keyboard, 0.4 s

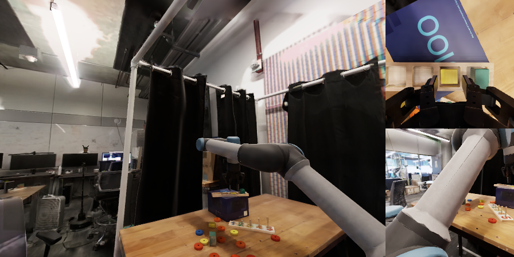R 241 223 977, 0 98 20, 100 -1 2, 39. Camera 392, 0 -14 99, 100 2 0

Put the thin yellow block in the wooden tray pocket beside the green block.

> d1 r51 s46 z40
